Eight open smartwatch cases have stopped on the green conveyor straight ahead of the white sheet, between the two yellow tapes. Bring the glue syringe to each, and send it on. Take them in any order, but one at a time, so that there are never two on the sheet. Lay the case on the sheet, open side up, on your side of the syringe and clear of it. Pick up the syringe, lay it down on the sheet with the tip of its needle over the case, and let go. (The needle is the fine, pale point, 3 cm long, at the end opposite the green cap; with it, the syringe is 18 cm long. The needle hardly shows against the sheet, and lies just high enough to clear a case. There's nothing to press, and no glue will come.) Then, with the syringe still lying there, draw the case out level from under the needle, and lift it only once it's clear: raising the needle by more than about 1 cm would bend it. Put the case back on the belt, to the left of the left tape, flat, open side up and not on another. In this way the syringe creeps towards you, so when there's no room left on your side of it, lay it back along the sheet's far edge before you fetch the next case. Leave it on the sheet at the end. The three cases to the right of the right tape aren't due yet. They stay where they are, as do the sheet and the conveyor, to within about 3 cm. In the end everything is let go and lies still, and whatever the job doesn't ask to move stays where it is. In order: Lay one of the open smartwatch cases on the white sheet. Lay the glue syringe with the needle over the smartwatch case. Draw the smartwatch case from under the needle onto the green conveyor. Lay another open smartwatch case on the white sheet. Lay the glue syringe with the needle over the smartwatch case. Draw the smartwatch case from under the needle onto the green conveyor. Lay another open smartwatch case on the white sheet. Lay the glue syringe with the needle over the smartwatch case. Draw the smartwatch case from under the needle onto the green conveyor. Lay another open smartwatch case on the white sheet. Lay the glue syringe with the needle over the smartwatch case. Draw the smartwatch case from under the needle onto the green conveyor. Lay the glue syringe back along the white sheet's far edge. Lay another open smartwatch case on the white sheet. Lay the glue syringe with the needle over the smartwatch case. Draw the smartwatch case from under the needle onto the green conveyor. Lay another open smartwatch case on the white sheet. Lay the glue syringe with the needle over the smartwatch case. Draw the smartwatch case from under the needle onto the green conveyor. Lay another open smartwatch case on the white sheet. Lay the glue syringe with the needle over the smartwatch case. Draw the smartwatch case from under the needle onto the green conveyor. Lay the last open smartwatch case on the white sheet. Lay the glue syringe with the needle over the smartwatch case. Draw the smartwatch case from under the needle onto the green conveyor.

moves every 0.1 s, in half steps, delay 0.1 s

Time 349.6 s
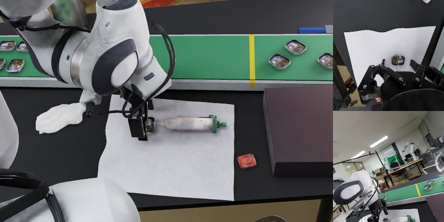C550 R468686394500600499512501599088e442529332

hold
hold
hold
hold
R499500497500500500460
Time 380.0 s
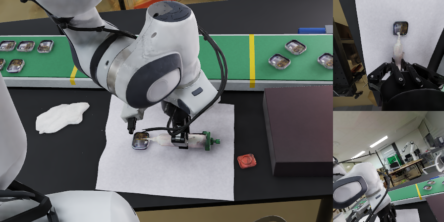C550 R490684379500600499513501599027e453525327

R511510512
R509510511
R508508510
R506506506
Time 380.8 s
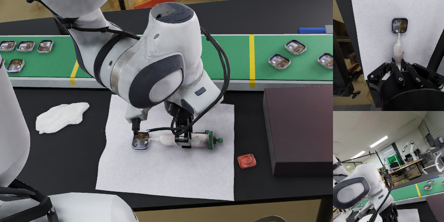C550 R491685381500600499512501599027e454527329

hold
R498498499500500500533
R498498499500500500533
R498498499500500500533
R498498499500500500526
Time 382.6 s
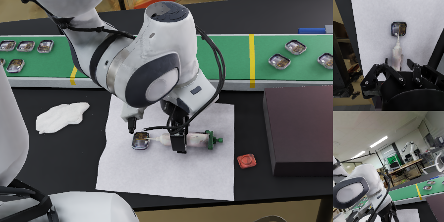C550 R488685382500600499511501599072e452526329

R432494500500502500516
R442498497500502500508
R452500497
R453502498
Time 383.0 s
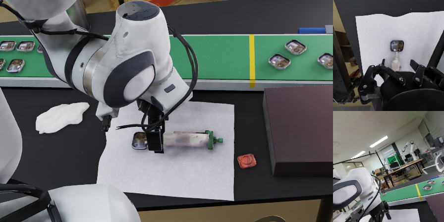C550 R477684383500600499510501599088e448525328

R458502498
R462504499
R468504498
R472504498
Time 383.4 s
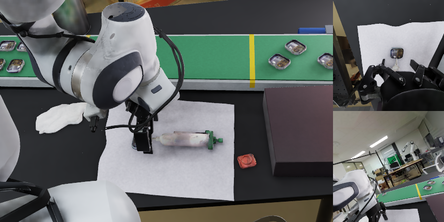C550 R471685384500600499510501599088e446525327

R477506499
R478506497
R479506498
R478508497
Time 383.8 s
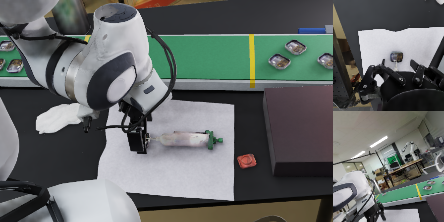C550 R467685384500600499510501599088e444525327

R482508498
R488506497
R495506497
R498506496
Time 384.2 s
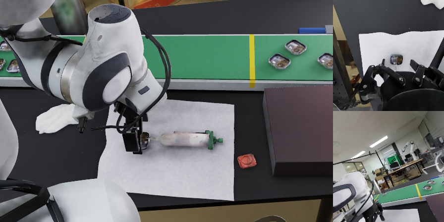C550 R465685384500600499510501600088e444525327

R498506496
R498506496
R498506496
R498506499
R500504500
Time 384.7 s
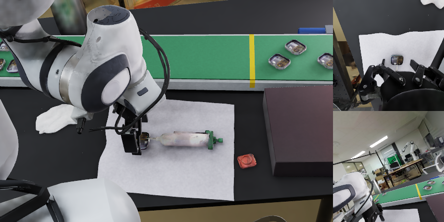C550 R465686384500600499511501599088e444525327

R502504501
R503504502
R502502501
hold
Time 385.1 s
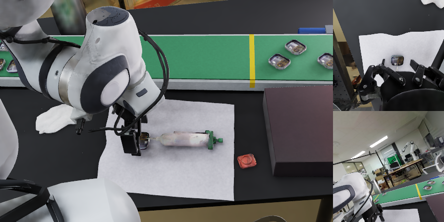C550 R465686383500600499512501599088e443526327

hold
hold
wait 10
R501502498500500500460
R501502498500500500460
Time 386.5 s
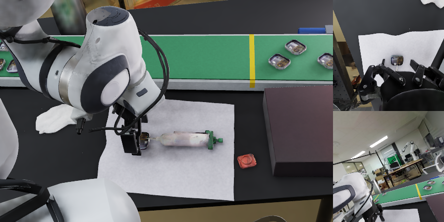C550 R465686384500600499512501599087e443526328

R500502500500500500460
R502500501500500500460
R502500501500500500460
R500500500500500500460
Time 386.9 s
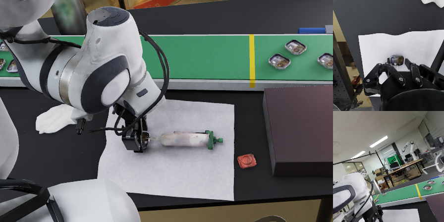C550 R465686384500600499512501599049e444526328

R500500500500500500460
R500500500500500500460
R500500500500500500460
R500500500500500500460
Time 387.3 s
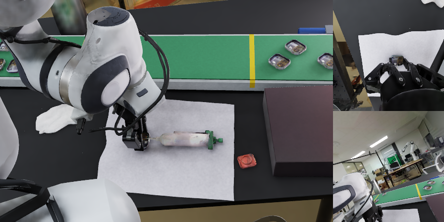C550 R465686384500600499512501599046e443526328

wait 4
R487496501
R473494504
R451492505
R432490508
R421488507
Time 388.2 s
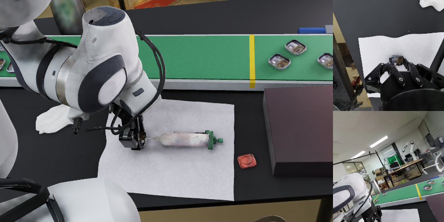C550 R462686384500600499512501599046e442526327

R419484506
R426468510
R433450513
R439436519
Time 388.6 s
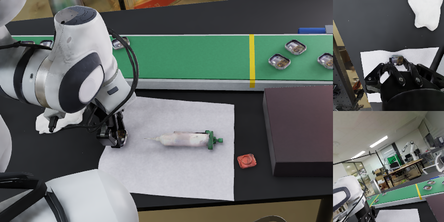C550 R450685387501600500512500599046e438526326

R438426524
R437430533
R437438537
R438450545
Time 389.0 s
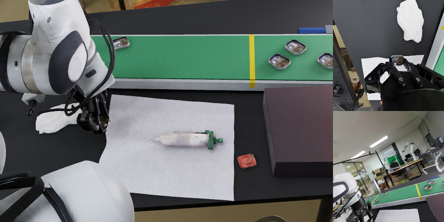C550 R440676394500600501512499599046e436523320

R441458549
R443464553
R443470556
R446476560495500497490
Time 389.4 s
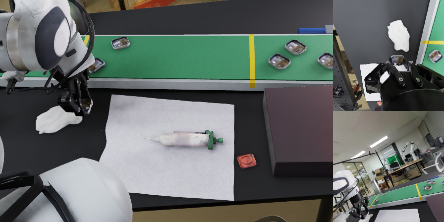C550 R431671401498600502512498599046e434523319

R444482561493500496490
R444488561494500494490
R443490563494500494490
R442492565494500494490
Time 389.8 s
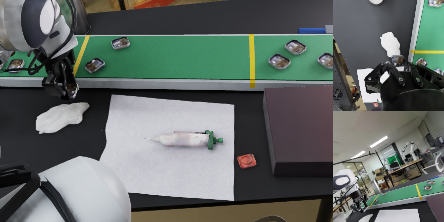C550 R422667411498600502512498599046e431525322

R442494565494500494490
R441496566494500494490
R440498568494500494490
R440500568493500496490
